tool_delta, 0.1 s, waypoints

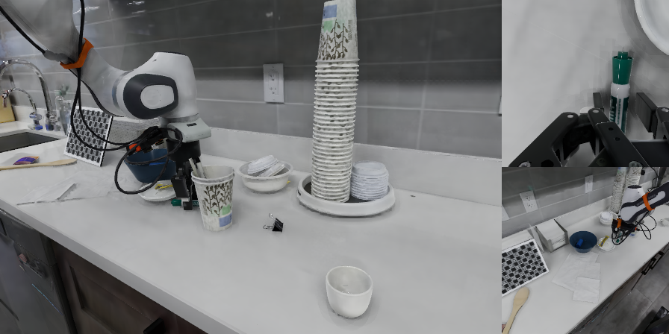R -166 335 730, 0 100 1, 15 -1 99, 38. Camera 349, -2 33 94, 100 5 0

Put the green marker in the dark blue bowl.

R499500500501500501499
